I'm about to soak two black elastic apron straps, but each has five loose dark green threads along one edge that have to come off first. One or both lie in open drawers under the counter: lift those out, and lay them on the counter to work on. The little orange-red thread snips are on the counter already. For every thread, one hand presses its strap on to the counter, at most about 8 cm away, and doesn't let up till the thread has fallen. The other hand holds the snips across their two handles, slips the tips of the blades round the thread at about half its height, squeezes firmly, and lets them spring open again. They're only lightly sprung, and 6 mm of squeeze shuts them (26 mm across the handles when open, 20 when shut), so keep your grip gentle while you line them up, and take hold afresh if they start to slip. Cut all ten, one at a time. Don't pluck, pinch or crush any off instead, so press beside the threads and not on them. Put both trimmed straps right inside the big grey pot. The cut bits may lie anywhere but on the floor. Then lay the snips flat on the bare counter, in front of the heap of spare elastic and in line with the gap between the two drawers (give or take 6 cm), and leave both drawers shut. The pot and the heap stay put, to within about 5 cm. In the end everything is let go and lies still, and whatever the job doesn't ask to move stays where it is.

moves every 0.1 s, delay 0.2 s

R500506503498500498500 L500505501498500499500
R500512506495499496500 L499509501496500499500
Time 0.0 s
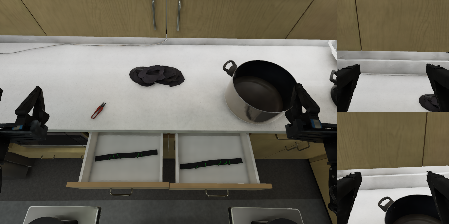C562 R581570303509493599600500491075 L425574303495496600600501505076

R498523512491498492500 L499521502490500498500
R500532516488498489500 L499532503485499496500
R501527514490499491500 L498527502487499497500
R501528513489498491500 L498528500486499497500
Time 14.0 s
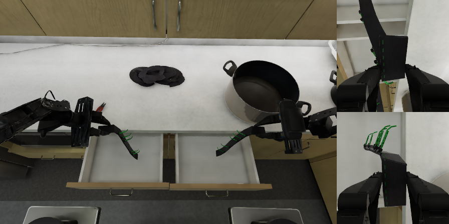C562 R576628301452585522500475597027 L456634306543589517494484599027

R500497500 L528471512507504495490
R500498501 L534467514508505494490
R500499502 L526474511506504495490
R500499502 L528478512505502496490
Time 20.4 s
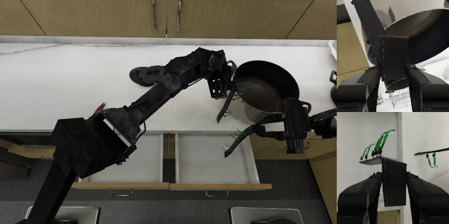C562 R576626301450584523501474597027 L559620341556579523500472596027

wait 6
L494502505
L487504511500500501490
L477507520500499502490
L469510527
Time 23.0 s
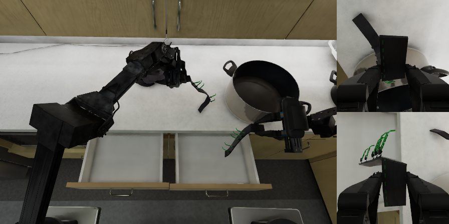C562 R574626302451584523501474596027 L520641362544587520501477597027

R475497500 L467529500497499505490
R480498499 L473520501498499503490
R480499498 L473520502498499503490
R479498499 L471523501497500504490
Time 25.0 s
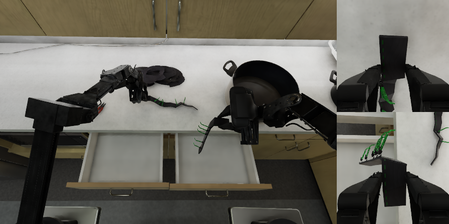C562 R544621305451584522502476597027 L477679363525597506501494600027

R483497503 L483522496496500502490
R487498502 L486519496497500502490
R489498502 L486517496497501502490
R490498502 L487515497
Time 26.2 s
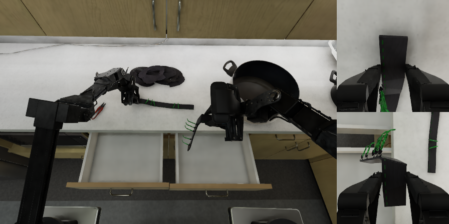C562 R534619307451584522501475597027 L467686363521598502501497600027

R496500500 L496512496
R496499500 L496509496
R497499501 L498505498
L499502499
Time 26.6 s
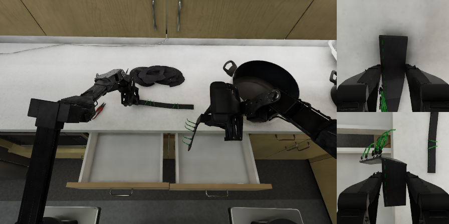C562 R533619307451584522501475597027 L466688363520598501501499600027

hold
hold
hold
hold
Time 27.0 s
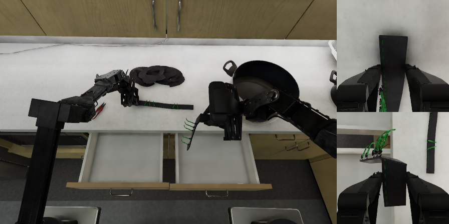C562 R533619307451584522501475597027 L466688362520598501501499600027

hold
hold
hold
hold
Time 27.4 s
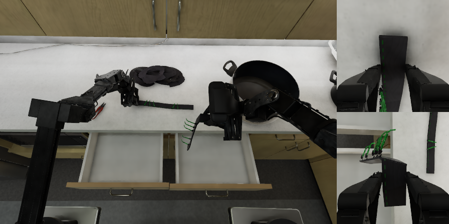C562 R533619307451584522501475597027 L466688362520598501501499600027

hold
L500500500500500500514
L499500501500499500510
L499500501500499500514
L500500500500500500508
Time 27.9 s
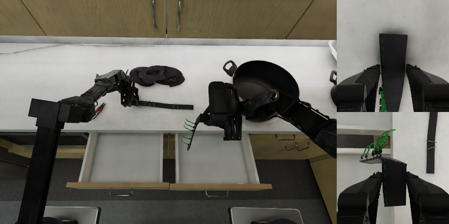C562 R533619307451584522501475597027 L466688362520598501501499600036

R495500501 L500493499500500500505
R490499503 L500485499
R480499507 L492473498500503500500
R472499511 L485460499501506501500
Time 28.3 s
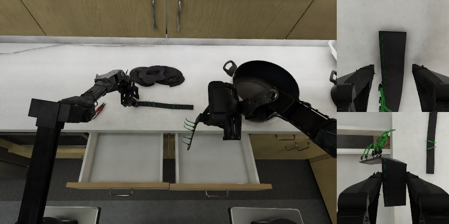C562 R532619308451584522501475597027 L465689362520598500501500600043

R476499510 L483460502503506500500
R472499511 L477472500503508500500
R468498514 L473484497502511501500
R463498516 L469488495502513501500
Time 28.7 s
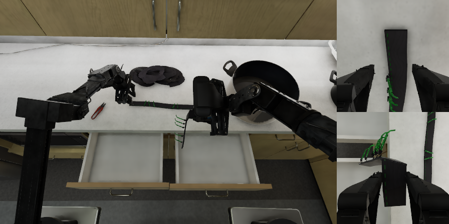C562 R524619311451585522501475597027 L461681361520598499509500600043

R461498516 L467488496503513501500
R462498516 L466487497503513501500
R462498517 L466487497503513501500
R461498517 L467488496503513501500
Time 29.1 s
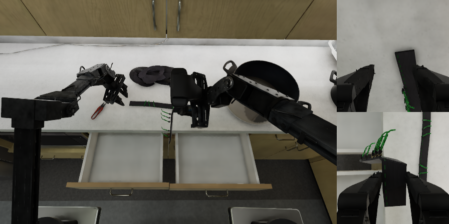C562 R509619317452585522501476597027 L449679359518598497527498596043

R461498517 L467488496503514501500
R462498516 L467488496503514501500
R461498516 L467488496502514501500
R461498516 L467488496502513501500
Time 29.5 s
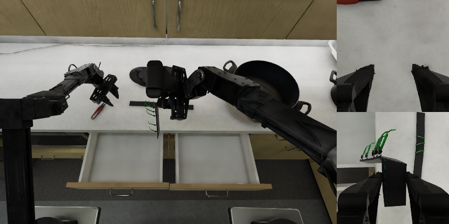C562 R498619322452585522501476597027 L438679357517598496542497591043

R461497517 L466488497503513501500
R461496517 L466487497503513501500
R460497516 L466487497503513501500
R460496516 L466487496503514501500
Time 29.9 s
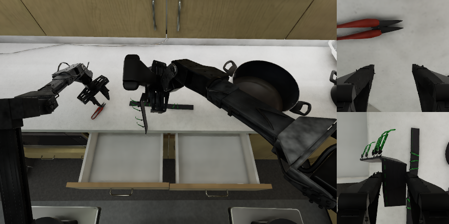C562 R482621329453585521501476597027 L425678355515599494560496580043

R460496516 L466488497503513501500
R462495516 L468488497503512501500
R465493514 L471488498503511501500
R475492511 L479488501503508501500
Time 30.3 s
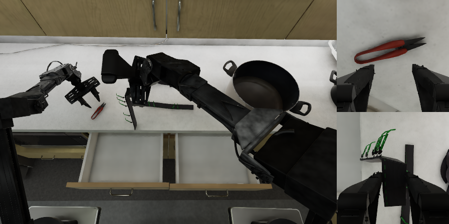C562 R469623334453586521501476597027 L413678353514599492573495569043

R479491509 L485487503503505501500
R482490509 L491488504503504501500
R484491508 L492488506504503501500
R486490507 L493487506503503501500
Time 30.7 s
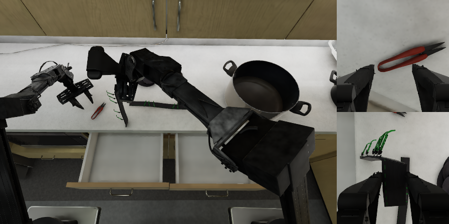C562 R460624338453586521500476597027 L408678351513599491578495562043

R488489506 L493487505503502501500
R489489505 L493488506503501501500
R493487503 L495488506503501501500
R494488503 L496488506503501501500
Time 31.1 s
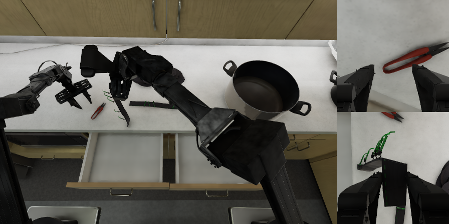C562 R457625340454586521500476597027 L406678351513599491580495560043

R493487504503500501490 L497488506503500501500
R492488504 L498488506503500500500
R492488503 L499488506503500500500
R495486502 L498488507503500500500
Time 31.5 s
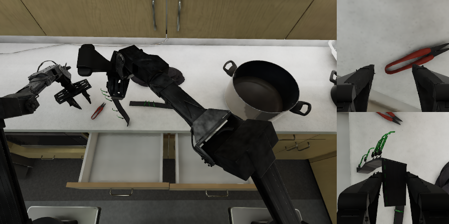C562 R454625341454586521500476597027 L406678351512599491580495559043

R497486502 L498490505
R498486502 L499493504
R499487501 L500497502
R499486501
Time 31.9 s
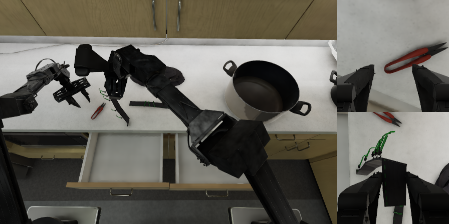C562 R453625341454586521500476597027 L405675352512599493580494559043

R499486501
R499488501
R499488500
R499488500
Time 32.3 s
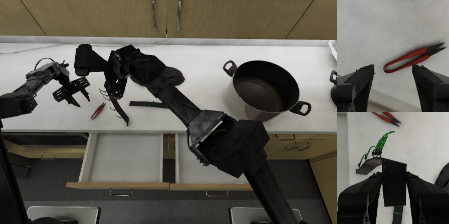C562 R453625341454586522500476597027 L405675353512599494580494559043

R499489501
R500493500
R500497500
hold
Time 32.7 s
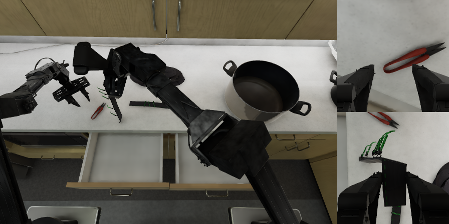C562 R453623341453585523500474597027 L405675353512599494580494559043

hold
hold
hold
hold
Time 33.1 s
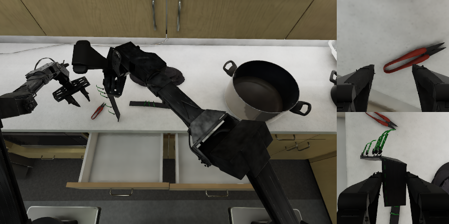C562 R453622341453585523500474596027 L405675353512599494580494559043

hold
hold
hold
hold
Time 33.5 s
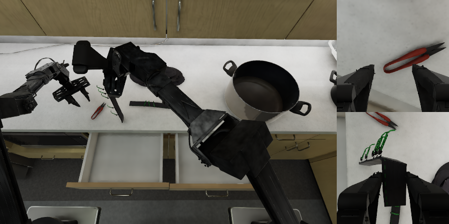C562 R453622341453585523500474597027 L405675353512599494580494559043

hold
hold
hold
hold
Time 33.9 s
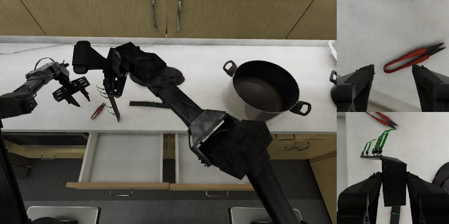C562 R453622341453585523500474597027 L405675353512599494580494559043

hold
hold
hold
hold
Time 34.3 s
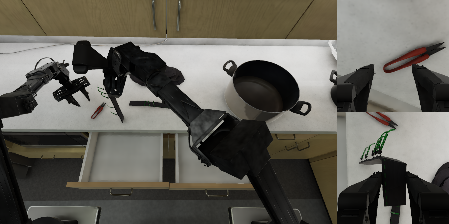C562 R453622341453585523500474597027 L405675353512599494580494559043

hold
hold
hold
hold
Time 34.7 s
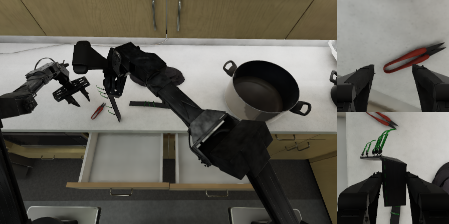C562 R453622341453585523500474597027 L405675353512599494580494559043

hold
hold
hold
hold
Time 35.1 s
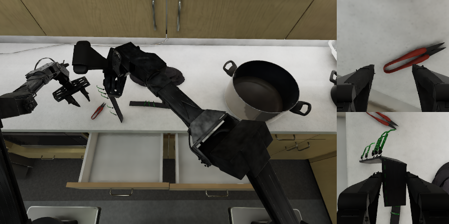C562 R453622341453585523500474597027 L405675353512599494580494559043

hold
hold
hold
hold
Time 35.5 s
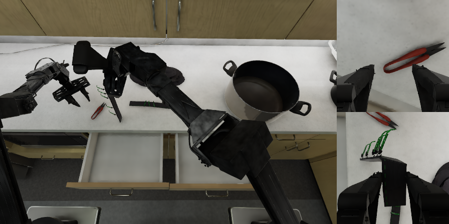C562 R453622341453585523500474597027 L405675353512599494580494559043

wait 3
R508502501499500500490
R516505502499500499490
R528507505498500498490
R539509509498501497490
R545512512498503496490
R545514511499503497490 L501500500500502501500
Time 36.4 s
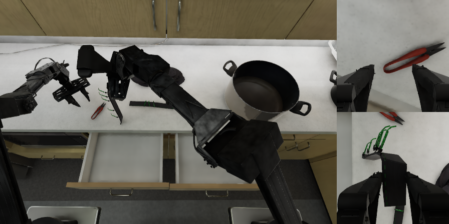C562 R459625339455587520498477597027 L405675353512599494580494559043

R544516508499502497490 L501501499500504501500
R543518506 L502500500501505501500
R531512505 L503500500501504500500
R531514505500502499490 L505501499500508500500
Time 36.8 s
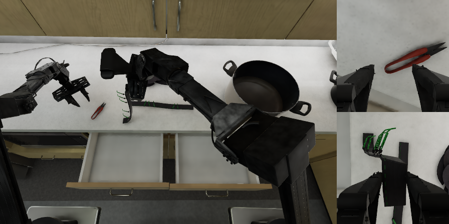C562 R473630341458589519498478598027 L405675353512599494582494557043

R533518504499501498490 L508503499501511501500
R538524504498502497490 L509503499501514501500
R531517505499502498490 L508502499501510501500
R531519505499502498490 L508502499500511501500
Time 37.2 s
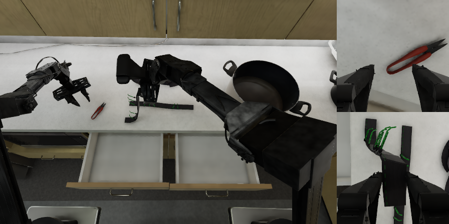C562 R481635341459589519498479598027 L405675353511599494587493549043

R532523504498502498490 L506503498500513501500
R537529503497502498490 L508503498501515501500
R530521504498502498490 L507502499501510501500
R530521504498502498490 L508502499501510501500
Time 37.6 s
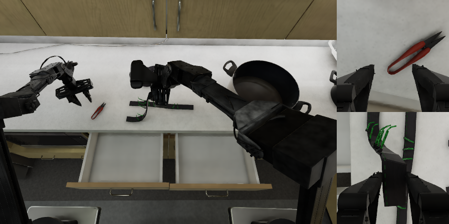C562 R491643341461591517498480598027 L407676353509599494594493533043

R531525502497501498490 L507502499501513501500
R536530502497502497490 L508503498501515501500
R530523503497503498490 L508502499500510501500
R531527502496502497490 L507501499500510501500
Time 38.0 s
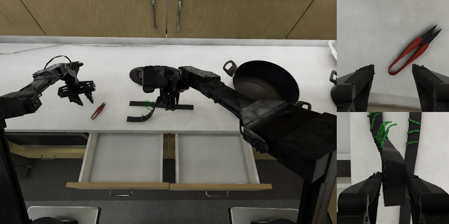C562 R499648341463591517498481598027 L409676353508600495597494522043

R533533500495501497490 L507502498501513501500
R537540499495501496490 L508503498501515501500
R531535499495502497490 L508503499501511501500
R531536498494502497490 L507502499501511501500
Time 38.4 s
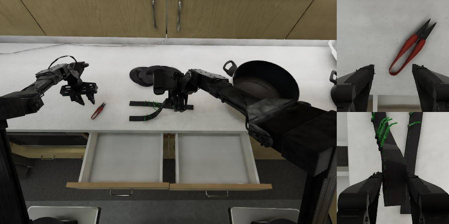C562 R509654343465592515498483598027 L410676353506600495600494505043

R532539497493502496490 L508503499501513501500
R537544497492502496490 L509502499501514501500
R530536496494502496490 L507502498500510501500
R530536496494501497490 L508502499500511501500
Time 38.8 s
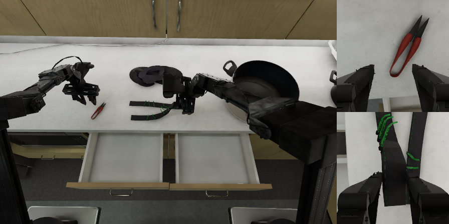C562 R517662343467594512499486599027 L412677353504600496599495490043

R532539495493501496490 L508503498501513501500
R537544494492501496490 L509503498501515501500
R531534496494502497490 L508503498501511501500
R531533496494501497490 L508502499501512501500
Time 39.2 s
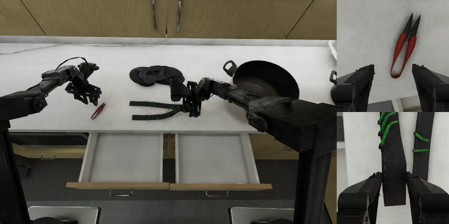C562 R525671343470595508499491600027 L414677353503600497597497475043

R533534497494501497490 L509503498501515501500
R532533497494501497490 L508503498501514501500
R534531498494501497490 L508503499501511501500
R532530497494501497490 L507503498500508501500
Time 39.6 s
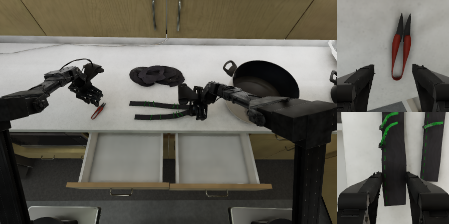C562 R533679342472596505499495600027 L415678353501600498592498460043

R528527497495501498490 L505502498500506500500
R526523497496500498490 L504502498500503500500
R524520496496500498490 L503502498
R521518495496501499490 L503502498
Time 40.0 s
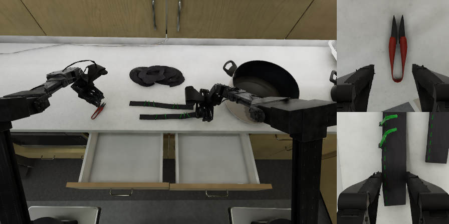C562 R541684343474597502499498600027 L416678353500600499589499454043

R512515495497501499490 L503502497
R504512496 L503502497
R499511495 L503501498
R497512494497500499490 L502501499
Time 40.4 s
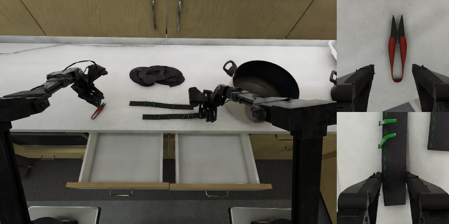C562 R544686343475597501500498600027 L417678352500600499589499454043

R495512494497500499490 L502501499
R493511494
R495512494
R499512494
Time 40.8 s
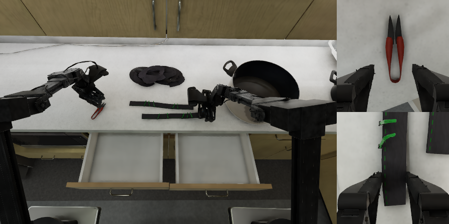C562 R542686343475597502500498600027 L417678352500600499588499453043

R501511494
R503512494
R503512494
R503512494
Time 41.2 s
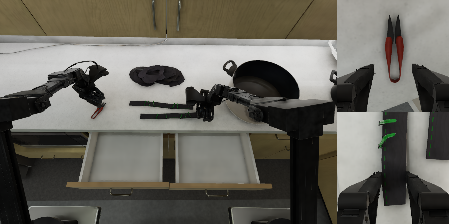C562 R541686343475597502500498600027 L417679352500600499588499453043

R502508495
R502505497
R501502499
hold
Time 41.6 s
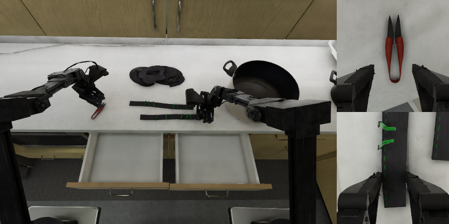C562 R541688342476597500500500600027 L417678352500600499588499453043

hold
hold
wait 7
R501501500500500500514 L500505499
R501501499500500500510 L499509498
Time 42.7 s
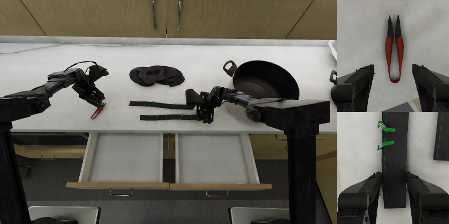C562 R541689342476597499500501600027 L417678352500600499588499453043

R500500500500500500514 L498520496500499500495
R500500500500500500507 L499528494499499500495
L499529492
R500498500500501503500 L499528491497499500500
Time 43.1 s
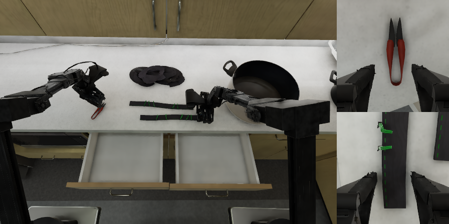C562 R541689342476597499500501600043 L417681353500600501588500453040

R500496500501502505500 L499526492
R501493499501505509500 L499523492
R503489500501507511500 L500519494
R504486502502507510500 L499516495
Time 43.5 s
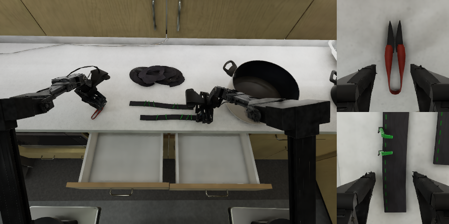C562 R540689341470596500501501600043 L417686352500600501589500454039

R505486503503508512492 L500517495
R503489502503509515492 L500516495
R505491503503511518484 L500516496
R506493503503512519488 L499514497
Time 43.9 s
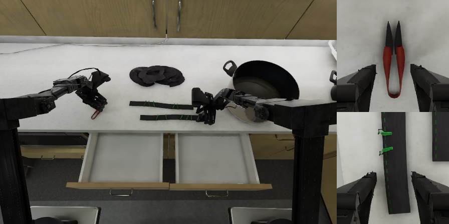C562 R540687341457590505509499600036 L417688351500600500589500454039

R506495501503512519483 L500513497
R505498499502511519488 L499511497
R505501497500511519487 L499510498
R505503496500511518492 L499510498
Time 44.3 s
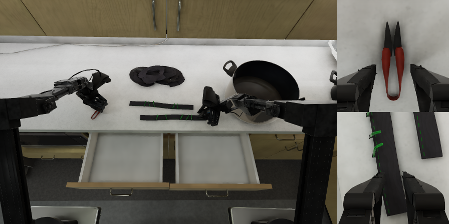C562 R541684343439578516522496598015 L417689351500600500589500454039

R505503495499509514491 L499510498
R503502495499506510500 L499507498
R502502495499503506500 L499504499
R501503495499501503500 L499503499
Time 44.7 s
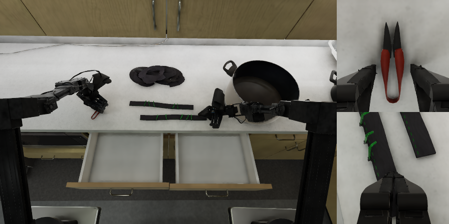C562 R542684344429566524532499595000 L417690351500600499589499454039

R502503494 L500503499
R502503494 L500503499
R502502495 L500503499
R502502496 L500503499
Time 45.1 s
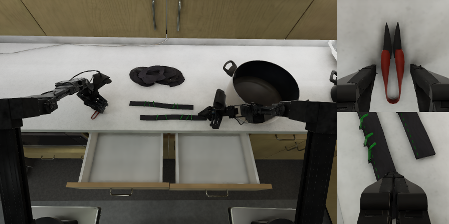C562 R542684344427564525532500595000 L417690351500600499589499454039

R502502497 L500503499
L500503499
L500503499
L500503499
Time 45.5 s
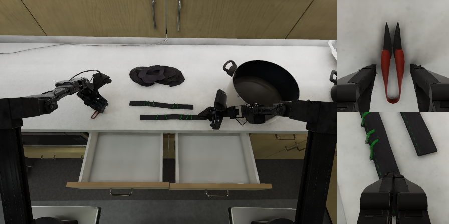C562 R542685343427564525533501595000 L417690351500600499589499454039

L500503499
L500503499
L500503499
L500502499
L500500499
L500500499500500500485
L500500499500500500485
L500500499500500500490
hold
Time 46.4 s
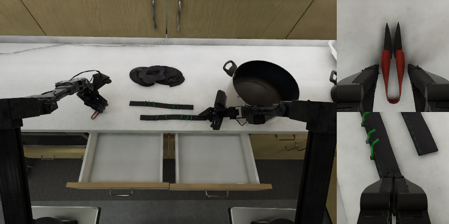C562 R542685343427564525533501595000 L417690351500600499589500454026

hold
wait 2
R494502499 L501492498
R488504499 L501484497
R485505498 L506482484500498499500
